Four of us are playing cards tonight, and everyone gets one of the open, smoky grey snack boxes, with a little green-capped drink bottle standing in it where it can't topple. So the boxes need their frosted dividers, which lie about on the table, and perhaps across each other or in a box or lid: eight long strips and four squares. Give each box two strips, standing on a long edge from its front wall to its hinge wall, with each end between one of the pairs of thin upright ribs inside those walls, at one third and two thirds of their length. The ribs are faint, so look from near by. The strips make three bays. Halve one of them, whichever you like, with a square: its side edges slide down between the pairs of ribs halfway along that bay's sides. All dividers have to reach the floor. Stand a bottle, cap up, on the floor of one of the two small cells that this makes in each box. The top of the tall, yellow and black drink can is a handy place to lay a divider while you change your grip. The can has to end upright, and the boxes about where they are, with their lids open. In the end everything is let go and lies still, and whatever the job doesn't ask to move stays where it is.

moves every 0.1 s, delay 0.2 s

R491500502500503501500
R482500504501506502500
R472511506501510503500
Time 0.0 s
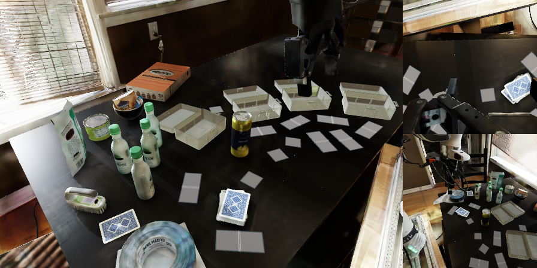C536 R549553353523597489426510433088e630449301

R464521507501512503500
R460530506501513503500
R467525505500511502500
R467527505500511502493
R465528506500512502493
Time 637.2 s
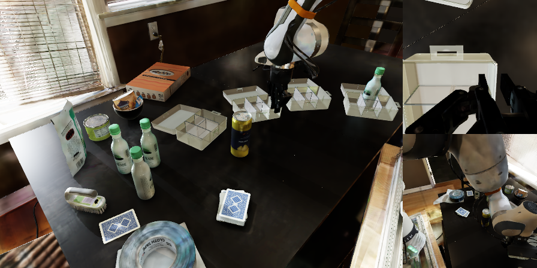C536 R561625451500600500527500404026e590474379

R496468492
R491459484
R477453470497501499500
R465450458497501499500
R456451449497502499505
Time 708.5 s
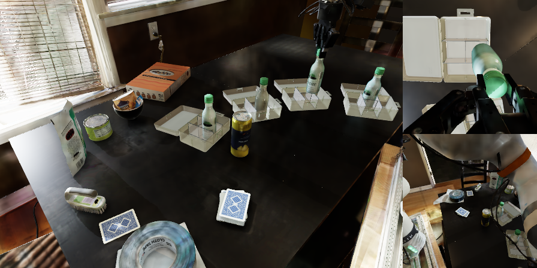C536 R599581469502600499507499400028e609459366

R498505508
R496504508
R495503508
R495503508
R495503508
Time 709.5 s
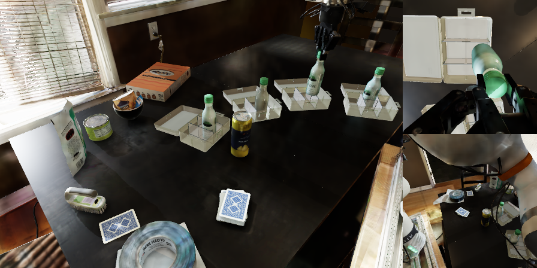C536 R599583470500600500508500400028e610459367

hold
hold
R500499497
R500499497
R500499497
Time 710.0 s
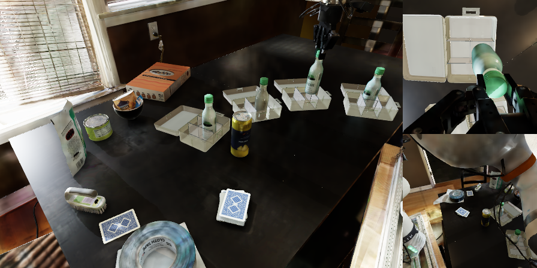C536 R599583472500600500508500400028e610460368

R500499497
R500499497
R500499497
R500499497
R500499498
R500499498
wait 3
R500499500
R500500500
R499501500
R499502500
R499503500
R499504500
R500504500
R500504500
R500504500
R500504500
R500504500
R500504500
R500504500
R500503501
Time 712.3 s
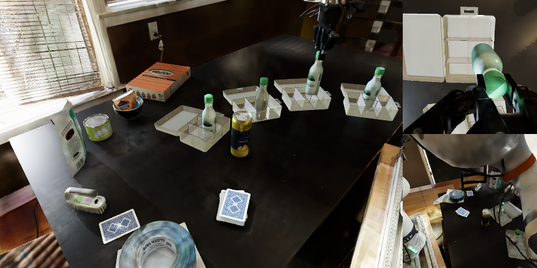C536 R599584471500600499508499400028e610460368

hold
hold
R500499502
R500499502
R500499502
R500499502
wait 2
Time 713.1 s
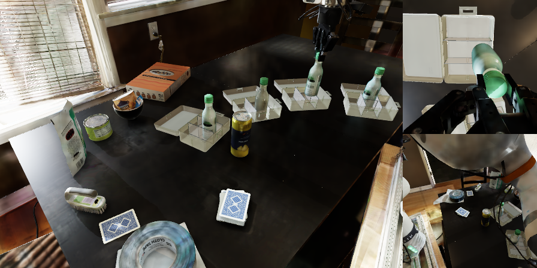C536 R599585471500600499508499400028e610460368

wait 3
R500502500
R500505500
R500507500
R500510499
R500511499
R500512499
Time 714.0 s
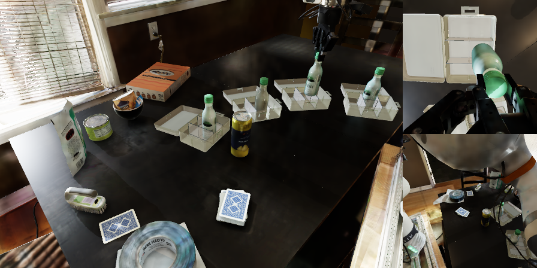C536 R599585472500600500508500400028e610461368

R501509499
R501506500
R501504500
R501502500
R501502500
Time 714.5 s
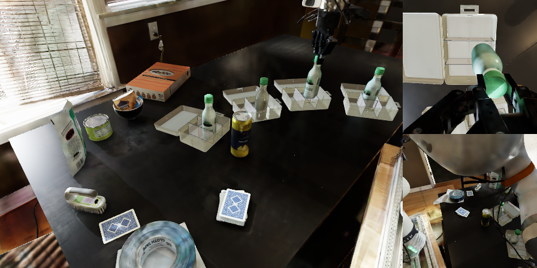C536 R598588471499600500508500400028e610462370

R501502500
R501502500
R501502500
hold
hold
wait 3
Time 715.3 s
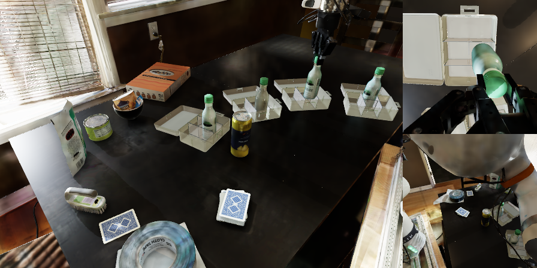C536 R599588471500600500508500400028e610462370

R500502499
R500505499
R501508499
R501511499
R501512499
R500512499
R500511500
R500511500
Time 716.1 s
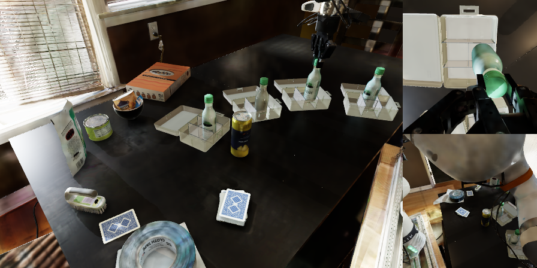C536 R599591471500600500508500400028e610463371

R500511500
R500511500
R500508500
R500508500
R501508500
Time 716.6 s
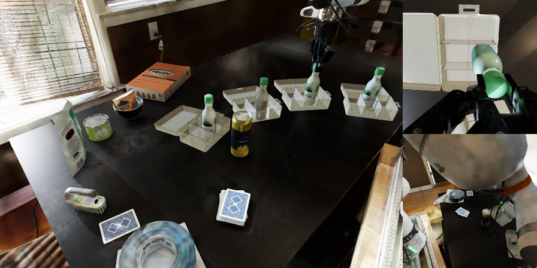C536 R599595471500600500508500400028e610464373

R501506500
R501507500
R500508500
R500506500
R500504500
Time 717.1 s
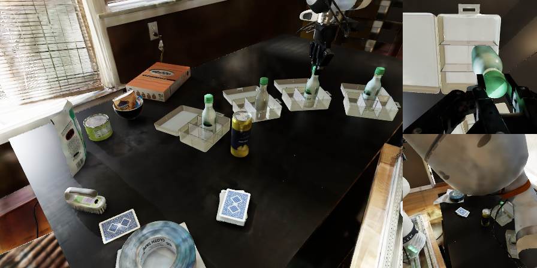C536 R599598471500600500508500400028e610465374

R500502500
hold
hold
hold
R500500500500501500528
R500500500500501500528
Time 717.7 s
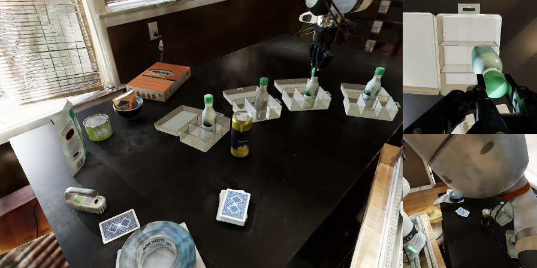C536 R599599471500600500508500400028e610466375

R500500500500501500528
R500500500500500500527
R500500499500500500518
R500500499500500500508
hold
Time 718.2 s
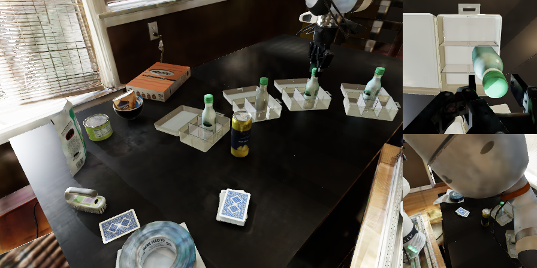C536 R599599471500600500507500400052e610466375

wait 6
R500497499
R500494499
R500482499
R500471499
R501462494
R501458487
R501456470497500500513
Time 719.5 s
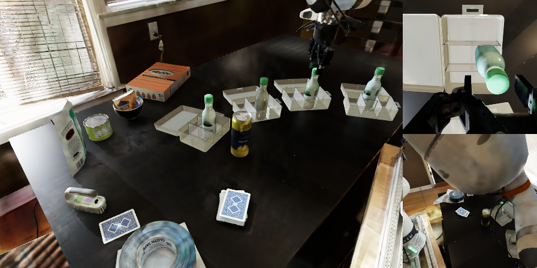C536 R599596473500600502507502400056e610464373

R501456456497500501513
R501457443497500501520
R501457436497500502510
R500457432497500502519
R500457431497500503510
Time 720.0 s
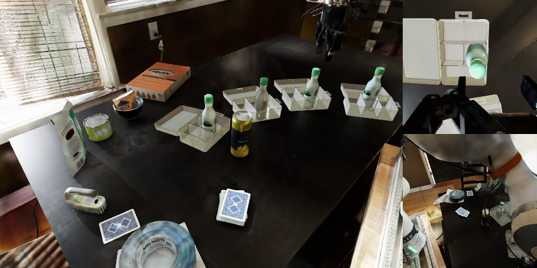C536 R600581465502600503507502400073e609456361

R499469447497499503509
R499480463497499503500
R498491477497498503500
R497498486497498503500
R497500491497498503500
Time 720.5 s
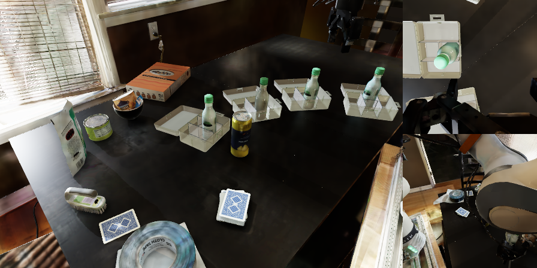C536 R601569449503600503506502400088e608448343

R496499494497498503500
R497498495498499503500
R498497497
R499497499
R500497500
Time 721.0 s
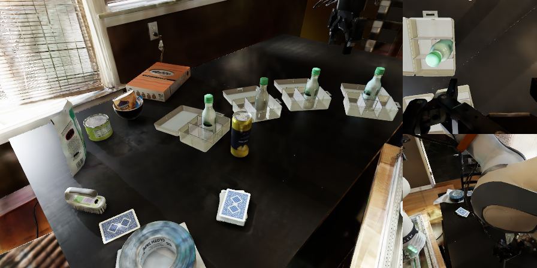C536 R601570446500600500507500400088e608448341

hold
hold
hold
hold
hold
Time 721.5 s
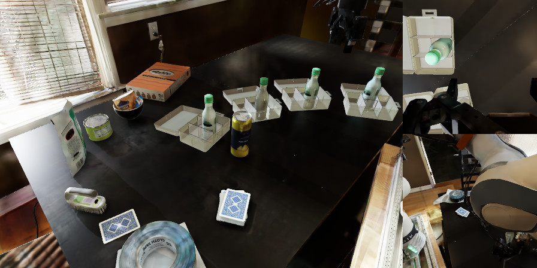C536 R600569446500600500508500400088e608447340

R486503498500497500500
R471505495500494500500
R458508493500491500495
R451510490500489500495
R450512489500489500500
R451513490500489500500
R452513491501489500500
R452514493501489500500
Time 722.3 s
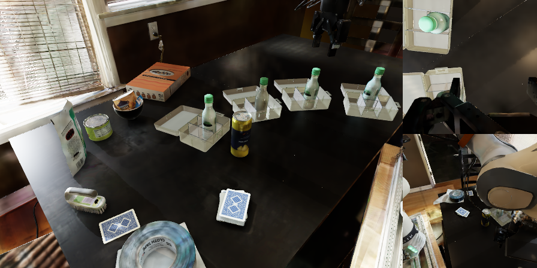C536 R586570442500600499519499402082e606447340

R452514494502488500493
R451515495502488500493
R451515497503488500495
R451515498503488500500
R451515500503488500500
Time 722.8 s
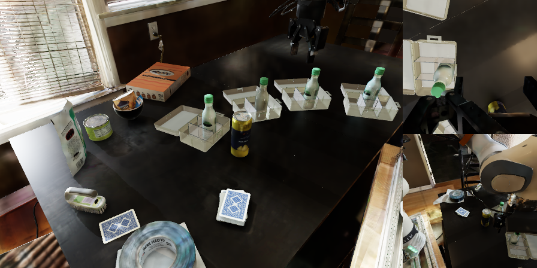C536 R568573437500600497533498406075e603448341

R451514501503488500500
R451514503503487500493
R450514504503487499493
R450515504503487499495
R448515504503487500500
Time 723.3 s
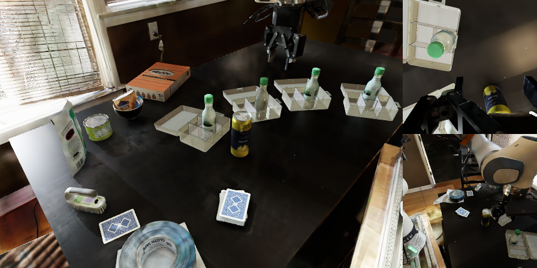C536 R551576432499600497547498412072e600449344

R447515503503488500500
R447515503503488500500
R447516503503488500493
R446516503503489500493
R446516502503489500495
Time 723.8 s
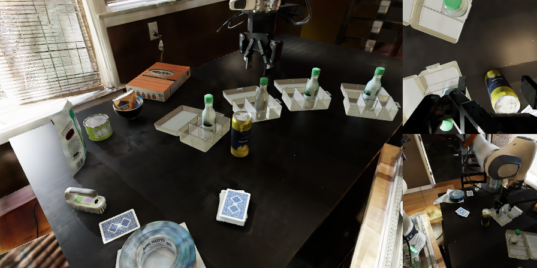C536 R534578428500600497561498421069e596451349

R445516502503489500500
R446516501503489500500
R449516502503491500500
R459514503503493499500
R465515504502494499493
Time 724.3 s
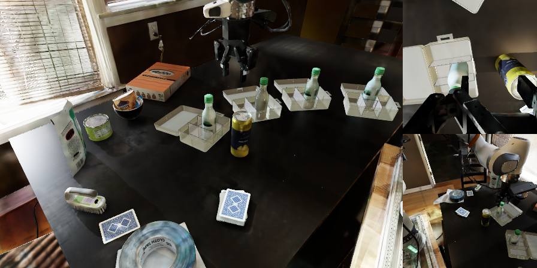C536 R516581425499600498573499431063e591455355

R471515504502495499493
R474515504502495499494
R477514504502496498500
R480513504502496498500
R482512503502497498500
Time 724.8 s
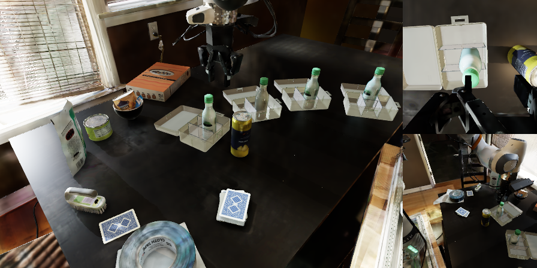C536 R506584424499600498578500438056e587459360

R484511503502498498500
R485511503502498498500
R485511502502498498500
R487510502502498498500
R490509503
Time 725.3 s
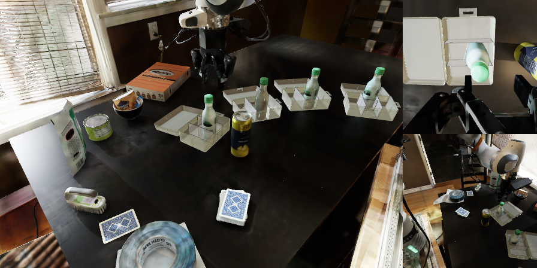C536 R502586424498600498581500441056e585461362

R492508503
R494508504
R494507504
R495507503
R495507502
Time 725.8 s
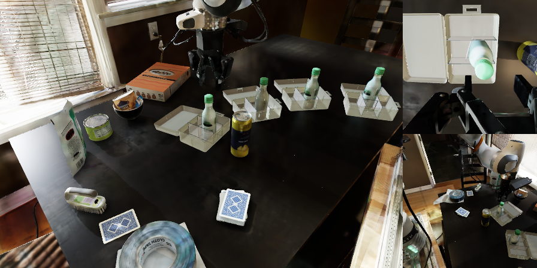C536 R500586424498600499582500442056e584462363

R497505502
R499503502
R501501503
R502499502
R502499501
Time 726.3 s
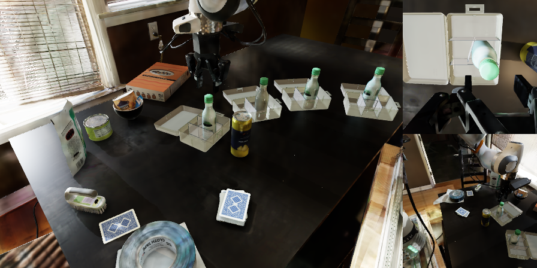C536 R498588424500600500582500442056e582463364

hold
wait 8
R501507499
R502514498
R502520498
R501520498
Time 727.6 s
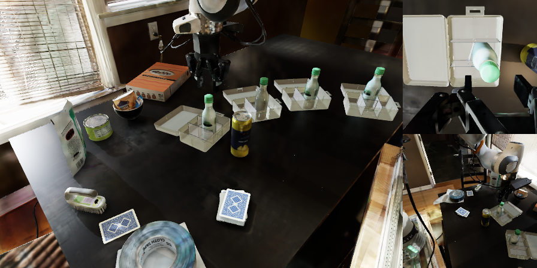C536 R499589425500600500581500442056e582464364

R498520499
R496519500
R495518501
R494517501501500503500
R494517501501500503500
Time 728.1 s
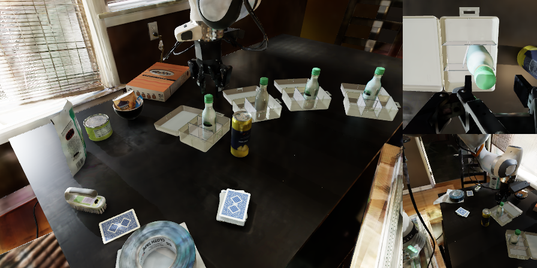C536 R500593424503600499581497442056e581465366

R494516501501500503500
R494516501501500503500
R494513502501500503500
R494510502501500503500
R494508502501500503500
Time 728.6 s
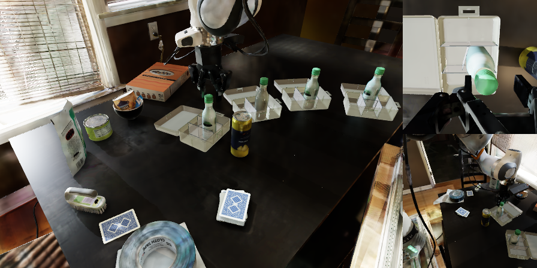C536 R501597423503600499582497442056e580466367

R493507502501500503500
R493507502501500503500
R493507502501500503500
R495506501501500503500
R497505501
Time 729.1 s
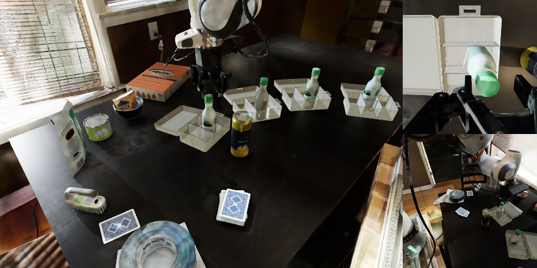C536 R500598424502600499582498442056e580467367

R499502500
hold
hold
R502498500
R502498500
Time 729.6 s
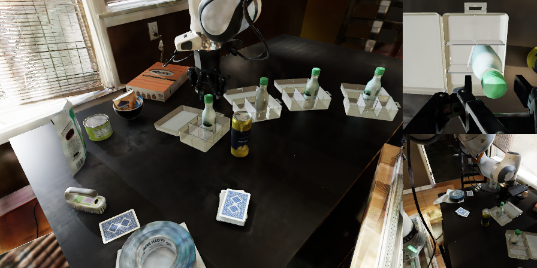C536 R499600424500600500582500442056e580468368

R502498500
R502498500
R502498500
R502498500
R502498499
R501498499
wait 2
R500500499500500500460
R500500499500500500460
R499501499500500500460
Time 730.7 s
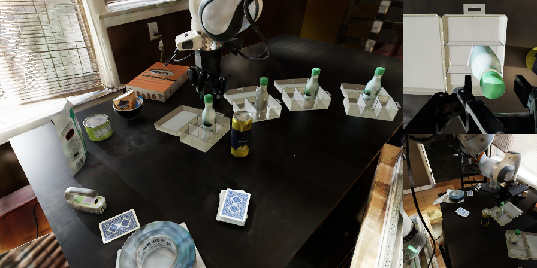C536 R499599424500600500582500442054e580468368

R499500500500500500460
R499500500500500500467
R499500500500500500472
R499500500500500500472
R499500500500500500472
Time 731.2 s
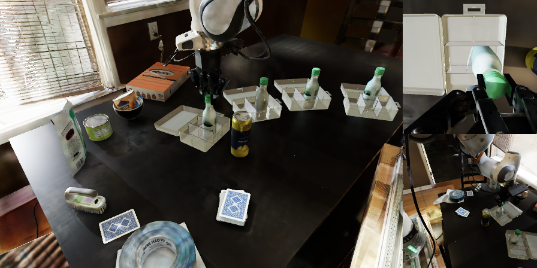C536 R499599424500600500582500442028e580467368

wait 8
R499498500
R499496500
R500496500
R500497501
R501497501
R501497501
R501497501
R501497501
R501497501
R500497501
R500498500
hold
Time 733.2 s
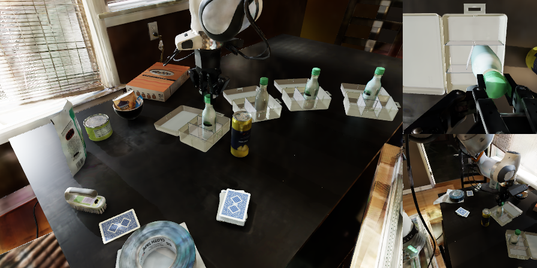C536 R499599424500600500582500442028e580467368

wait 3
R501496499
R501492499
R501489499
R501487499
R501486499
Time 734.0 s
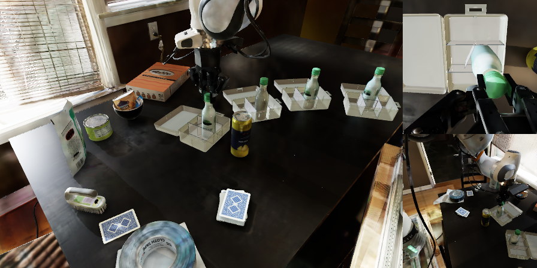C536 R499597424500600501582501442028e581467367

R501486498
R501486498
R501486497
R500486497
R500486497
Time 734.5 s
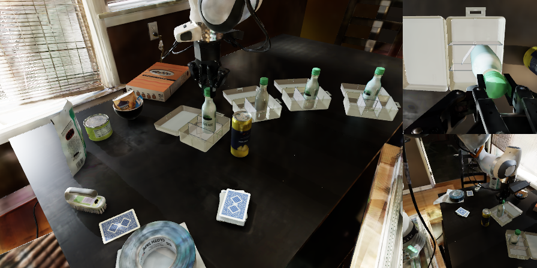C536 R499593425500600502582501442028e582465366

R500486497
R500486497
R500486497
R500486498
R500486498
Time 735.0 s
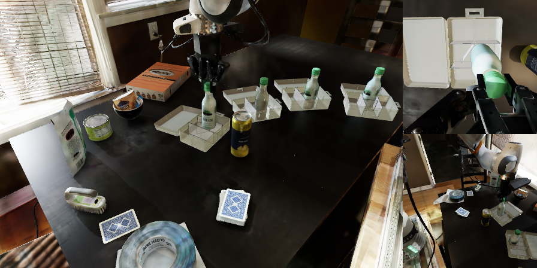C536 R499588424501600502581501441028e583463364

R500486498
R497480488497499501490
R494474479497499501490
R491478466
R490484456
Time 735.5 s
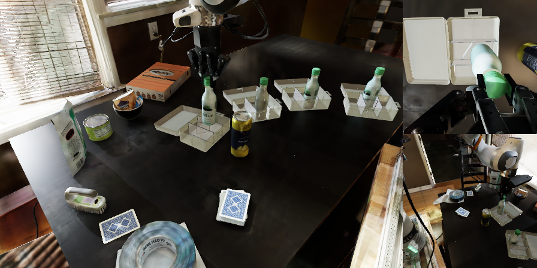C536 R499583423501600502581501441028e584461361

R491492449
R495498458
R495503458
R493506459
R490509455
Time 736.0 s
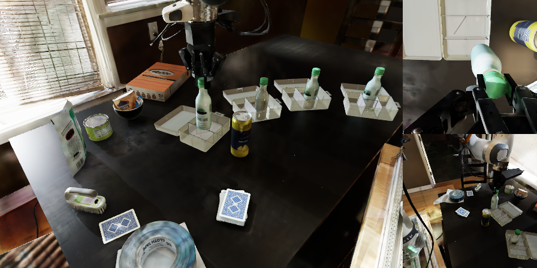C536 R495578409501600500582499443028e584457355

R490507464
R490515467
R490521471501501503490
R491526474501501503490
R490527476
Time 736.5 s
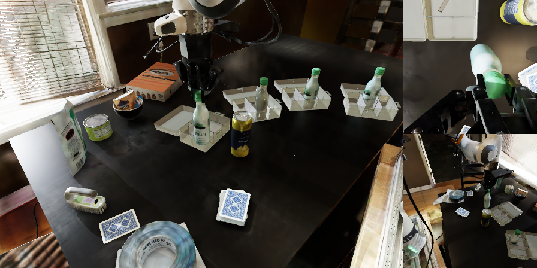C536 R493582395502600499582498443028e583456351

R491521486
R491520491
R491519495
R491519496
R491518496
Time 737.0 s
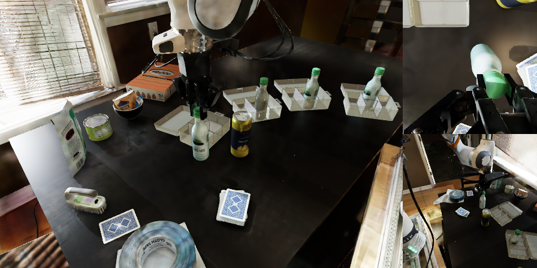C536 R492589387502600499582498442028e581456351

R491517496
R491516497
R492515498
R492515498
R492513499
